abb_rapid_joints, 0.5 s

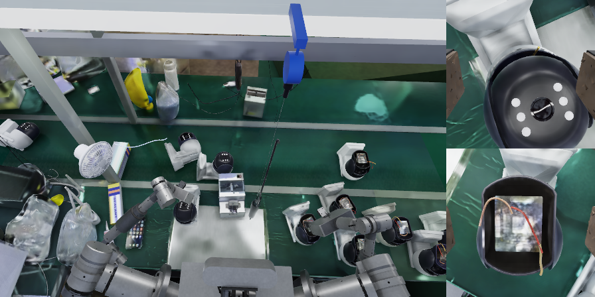R joints 93 -96 -64 -139 36 119 -14, 299 -349 240, 36 19 -91, 47 -88 0, 78. L joints 60 97 -67 -117 -24 111 -32, 400 231 203, 24 -17 -95, -43 -90 5, 64. Camera -103 36 1376, 55 2 -83, 4 -100 1
T_ROB_R: MoveAbsJ [93.2,-96.4,-63.8,-139.3,36.3,118.5,-13.8], vmax, fine, tool0;
T_ROB_R: g_MoveTo 78.0;
T_ROB_L: MoveAbsJ [60.1,96.6,-66.7,-117.0,-24.3,110.9,-31.9], vmax, fine, tool0;
T_ROB_L: g_MoveTo 63.9;

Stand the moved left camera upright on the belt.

T_ROB_L: MoveAbsJ [69.0,84.9,-78.1,-115.2,-46.7,85.9,19.4], vmax, fine, tool0;
T_ROB_L: g_MoveTo 63.3;
